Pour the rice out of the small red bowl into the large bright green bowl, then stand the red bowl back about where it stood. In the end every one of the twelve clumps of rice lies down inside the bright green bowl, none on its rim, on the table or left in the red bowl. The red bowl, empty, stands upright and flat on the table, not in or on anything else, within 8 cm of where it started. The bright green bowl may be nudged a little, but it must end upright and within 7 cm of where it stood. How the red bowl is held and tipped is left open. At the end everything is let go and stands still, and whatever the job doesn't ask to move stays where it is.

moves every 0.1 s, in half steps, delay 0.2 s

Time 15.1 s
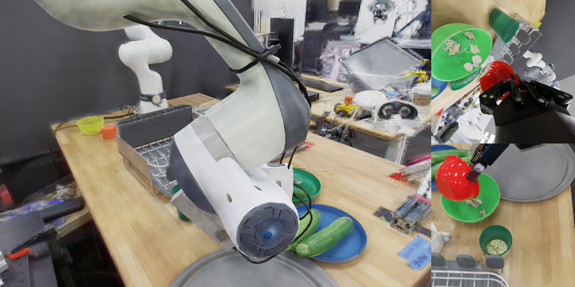C525 R500575390489523597433427510006e436465322

R507518499518498500494
R506514505509498500494
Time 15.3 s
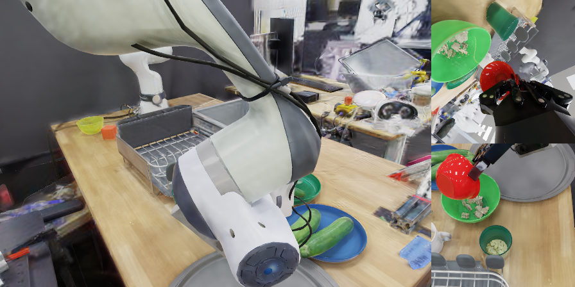C525 R501576389489514598432426503006e439469319

R503508511
R502506510
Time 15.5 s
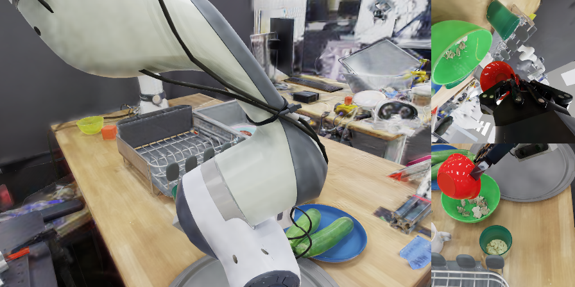C525 R501577388489511599432426501006e440471318

R499508506
R498510504
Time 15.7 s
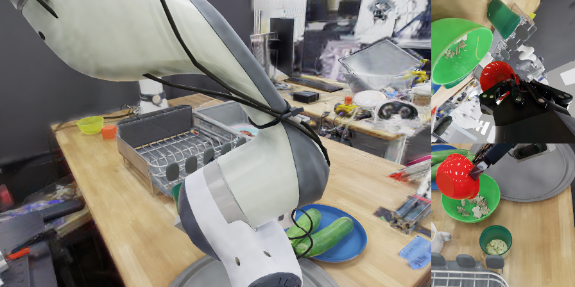C525 R501576389489511599432427500006e441472318

R497510501
R498508499
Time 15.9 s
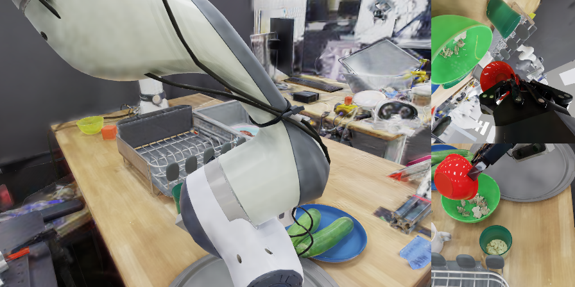C525 R501576390489510599432427500006e441472318

R498504499
hold
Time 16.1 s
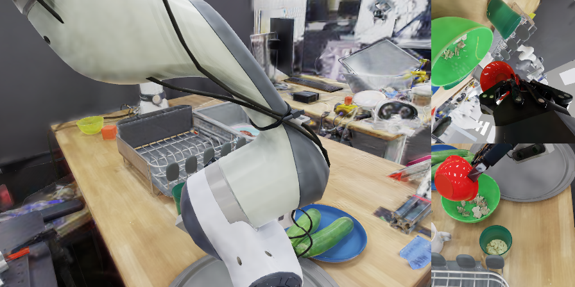C525 R501577390488510599432426500006e441473318

hold
hold
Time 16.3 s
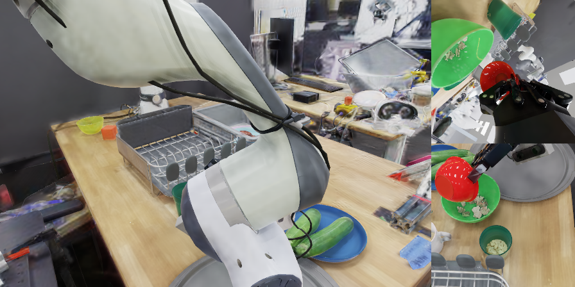C525 R501578390488510599433426499006e442473318

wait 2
R496500500493500501494
R496500500488500501494
R488500501475500500494
R481502501461500502494
R465500502447500502494
